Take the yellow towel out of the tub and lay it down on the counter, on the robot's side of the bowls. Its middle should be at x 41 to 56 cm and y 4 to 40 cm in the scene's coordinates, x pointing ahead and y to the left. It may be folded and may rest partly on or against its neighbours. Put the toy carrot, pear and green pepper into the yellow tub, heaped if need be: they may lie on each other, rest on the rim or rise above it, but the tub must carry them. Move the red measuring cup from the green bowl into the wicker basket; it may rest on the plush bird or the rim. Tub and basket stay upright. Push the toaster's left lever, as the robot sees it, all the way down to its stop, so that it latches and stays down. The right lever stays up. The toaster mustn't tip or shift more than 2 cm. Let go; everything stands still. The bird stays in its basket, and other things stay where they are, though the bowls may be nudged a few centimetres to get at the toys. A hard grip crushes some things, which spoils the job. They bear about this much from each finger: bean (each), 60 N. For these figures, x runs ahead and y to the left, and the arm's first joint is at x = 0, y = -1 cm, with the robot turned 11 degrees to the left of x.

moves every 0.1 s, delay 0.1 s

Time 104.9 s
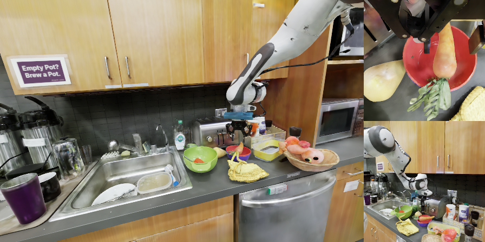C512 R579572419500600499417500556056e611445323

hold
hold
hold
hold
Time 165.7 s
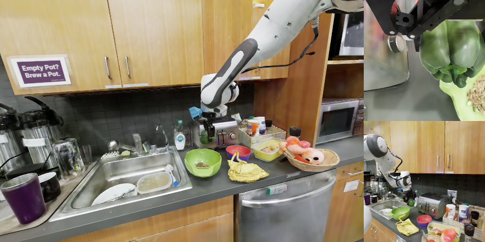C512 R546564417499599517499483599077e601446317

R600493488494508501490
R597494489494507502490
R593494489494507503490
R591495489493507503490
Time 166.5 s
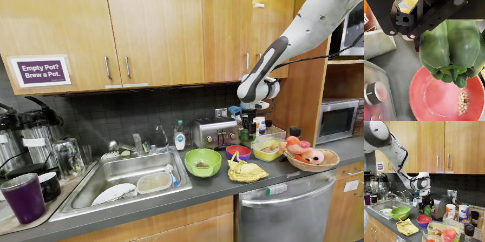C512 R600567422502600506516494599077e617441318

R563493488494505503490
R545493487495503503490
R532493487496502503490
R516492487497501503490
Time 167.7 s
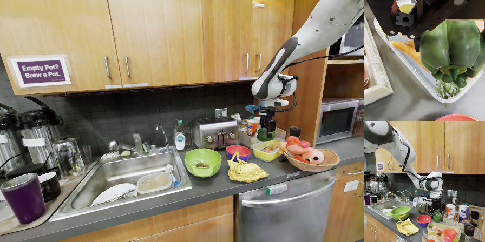C512 R620566420501600500521500598077e622440318

R500498495
R500501496
R500502498
R501502500
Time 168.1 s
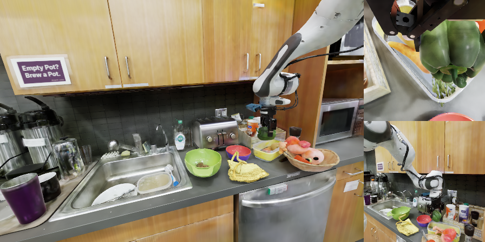C512 R620566419500600499521501598077e623439317

R501501502
R501501503
R501501503
R501501503
R501501503
R501501503
R501501503
R501510504501502500490
R502520505501503500490
R502532506500505500490
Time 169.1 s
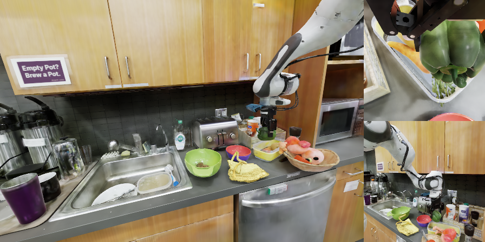C512 R620566419500600500522500598077e622440318

R502539506500507500490
R502536506499506500490
R501532506499504500490
R500527506500503500490
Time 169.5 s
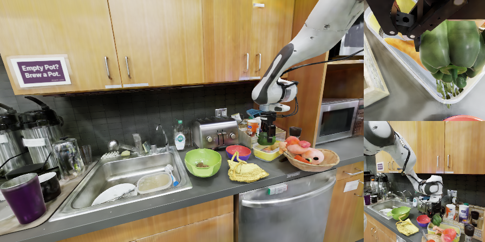C512 R621576419501600500527500596077e619443322

R499522506
R498515506
R498513505
R498512505
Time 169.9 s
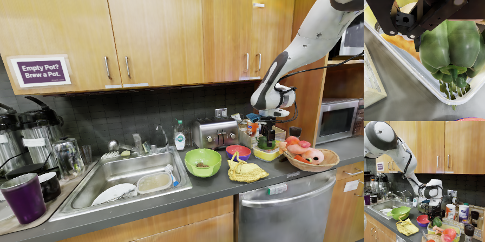C512 R621581420502600500528499596077e617445325

R498512505
R498513504
R498514504
R498513504
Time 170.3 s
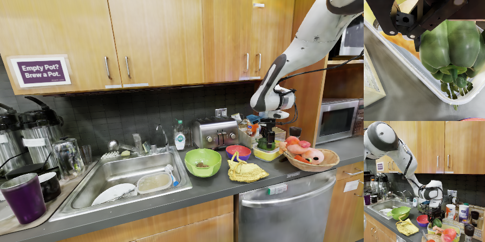C512 R621583420501600500528499596077e617446326

R499511504499500501514
R500510504499500501510
R500509504499501501510
R500508505499501501506
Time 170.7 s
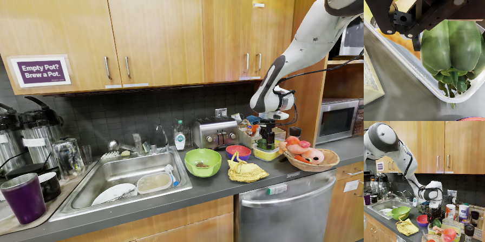C512 R621584420501600500528500596087e617446327

R498507505
R498505506
R498504505
R499503503
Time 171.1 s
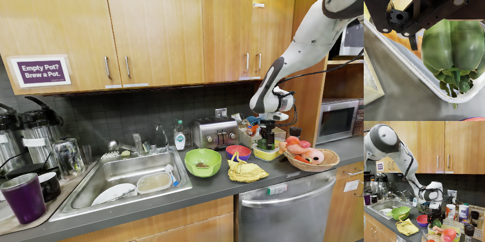C512 R621586421501600500529500596087e616447328

R499502501
hold
hold
hold
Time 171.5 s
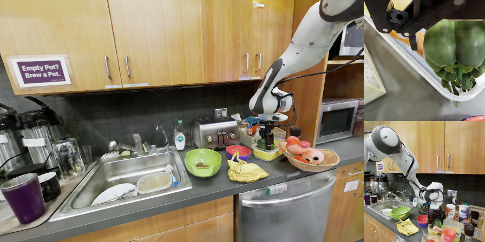C512 R620586421500600499529501596087e616448329

R500498499
R500498498
R500499498
R500499498
R500499498
R500499498
R500499498
R500499498
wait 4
R500486500
R500473500
R493456501502498500460
R486442501504497499460
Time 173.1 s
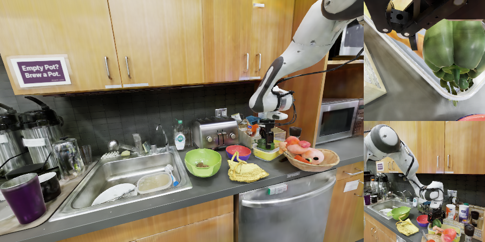C512 R620582422499600499528501596084e617446326

R461447503509493498460
R438457505513491498460
R422470504515489497460
R415480505517488497460
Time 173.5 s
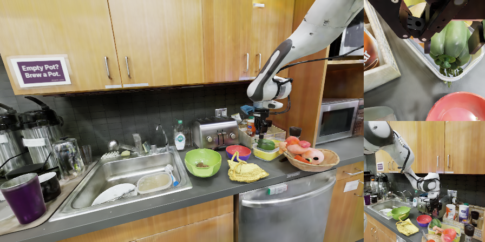C512 R602565425499599511516489598040e618441318

R414484507519487497460
R415484509520487497464
R421484512520488497474
R425484513519488498484
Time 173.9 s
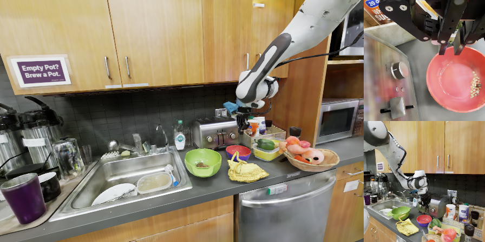C512 R579560427499596527502473596006e614440314

R437488520517489499493
R446492527516490499500
R462499539514492499500
R471504547513493498500
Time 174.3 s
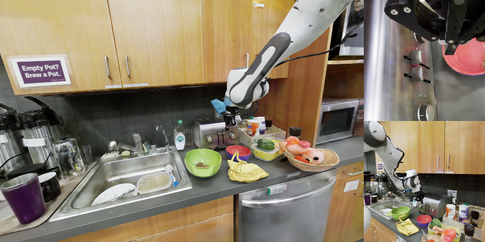C512 R563555432495592540490460591000e610441314

R479508546511494498500
R484510542510494498500
R488509530507495498500
R490508520505496499500
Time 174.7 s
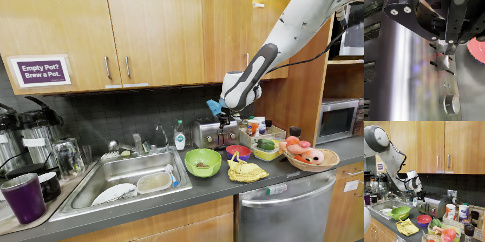C512 R560556443495588547486453587000e605445319

R490506512504497500500
R490504507503497500500
R490504505503498500500
R491504504502498500500
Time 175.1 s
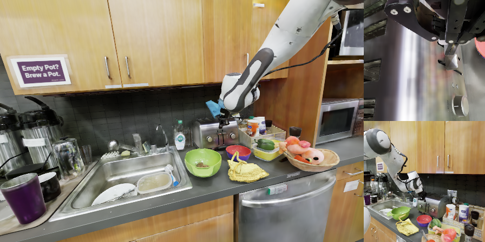C512 R559556444494588548485452586000e604446320

R492505504
R495504503
R498503503
hold
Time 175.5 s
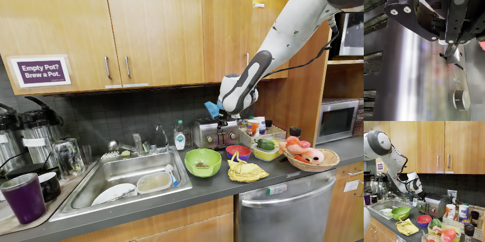C512 R557557445494587549483451585000e603447321

hold
hold
R500498499
R500499498
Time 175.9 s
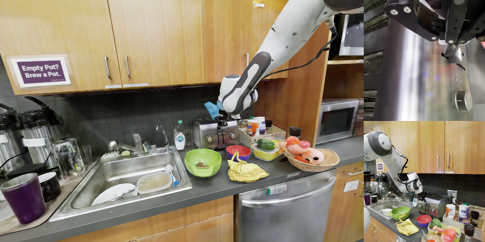C512 R557557446494587549483450585000e603448321

R500499498
R500499498
R500499498
R501499498
R501499498
R501505501500499500500
R501510504500498500500
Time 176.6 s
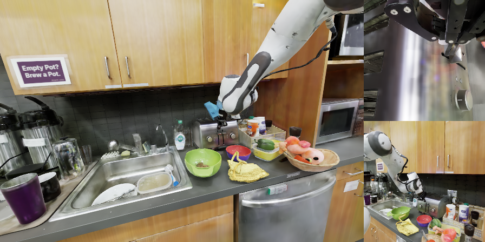C512 R557557446494587549484450585000e603448322

R501516504
R501521504
R500525503
R500527501
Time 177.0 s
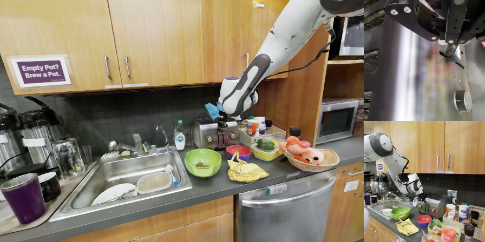C512 R558561446493587549484451585000e602449323

R500527500
R500526499
R501526498
R502528497
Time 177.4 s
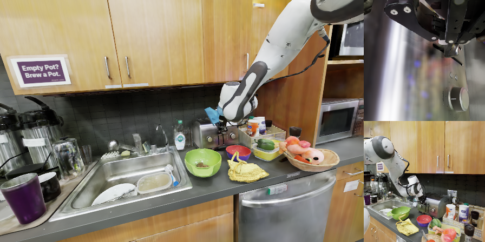C512 R557566446493587550483450585000e600452325

R502530496
R502530496
R502527497
R502525497
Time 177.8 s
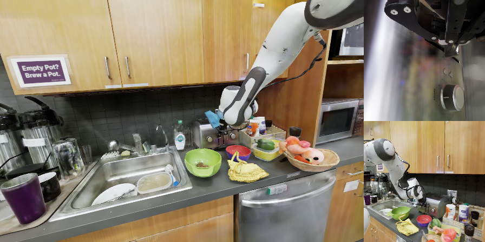C512 R557572445493586550482450585000e598454327

R502522497
R502520497
R502520497
R502520497
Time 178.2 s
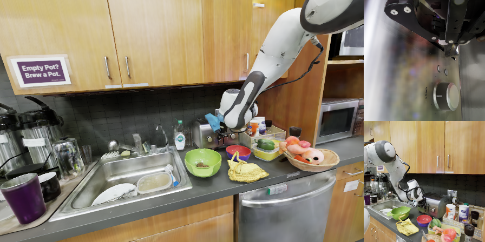C512 R557575445493587550481450585000e597455328

R502518497
R502515498
R502513498
R502511498
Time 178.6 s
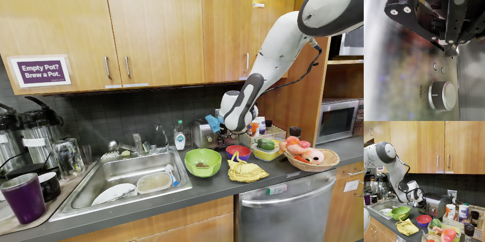C512 R558577445493587550481450585000e597456329

R502511498
R502511498
R502510498
R502508499
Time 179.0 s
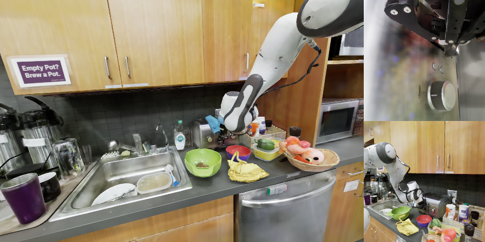C512 R558578445493586550483450585000e596457329

R502505499
R502505499
R502505499
R502505499
R502505499
R502505499
R502505499
R502505499
R502505499
R502505499
R503496493
R504487487
R506476477497498498500
R508465467494498498500
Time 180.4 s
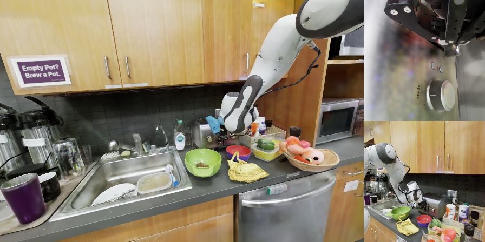C512 R558578444493586550484450585000e597455328

R511451453487498496540
R514439442481498495540
R514436440479498496540
R513439440479498497540
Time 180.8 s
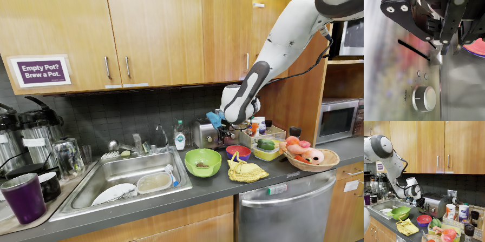C512 R560566431497594535482465592025e604447320

R511451449483498498540
R510463459486498498540
R507477472491498499540
R506485482495498499539
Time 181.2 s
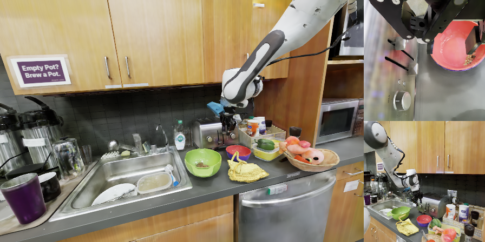C512 R562557422499597523482477596057e611441314

R504490489497498500529
R504491491498498500521
R504490493498498500511
R504489493
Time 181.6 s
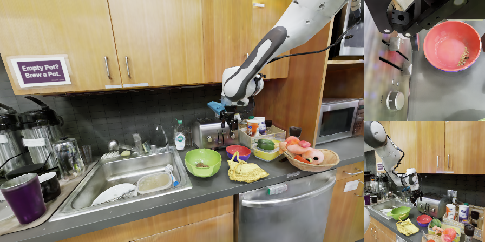C512 R562557421499598522481478596087e612440313

R503489494
R502491496
R502494497
R502498498
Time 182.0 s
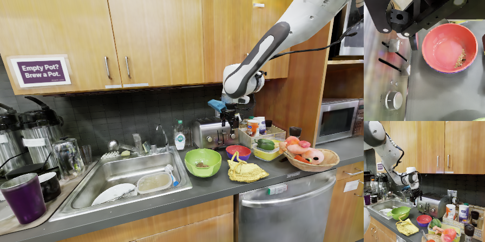C512 R563554419498598521480479596087e613439311

R501501500
R501503501
R500502502
R499502502
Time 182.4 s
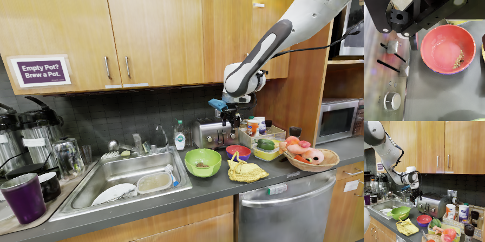C512 R564554419499598520480480596087e614439311

R498501502
R498501502
R499501502
R499501503
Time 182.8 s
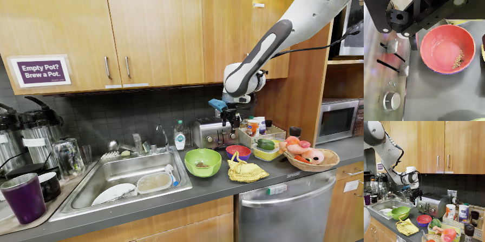C512 R563554418499598520480480596087e614439311

R500501503
R499501503
R499501503
R499501503
R499501503
R498500503
R498499503
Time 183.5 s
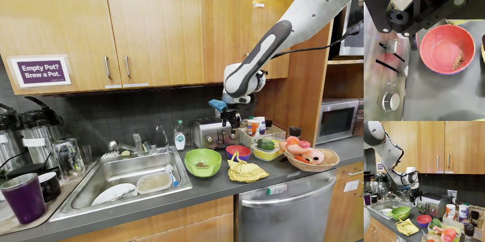C512 R564555418499598520480480596087e614439311

R498499503
R499499502
hold
hold
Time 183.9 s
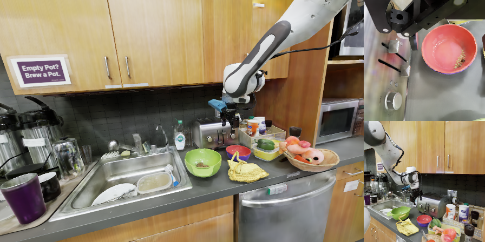C512 R563554419499598521480480596087e613439311

done
